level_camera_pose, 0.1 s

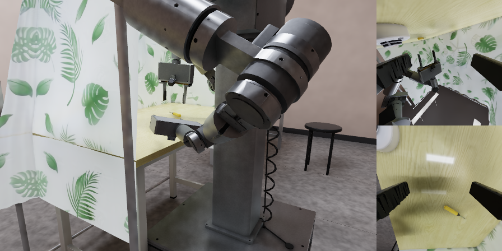R -66 161 1181, -7 100 3, -91 -8 40, 96. L -74 199 901, -32 1 95, -93 -21 -31, 96. Camera 278, 0 24 97, 100 0 0
R483540545493600503409492540096 L481550475468501595407479469096

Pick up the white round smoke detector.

R491543525495600501400495500096 L481550475468500595407479469096
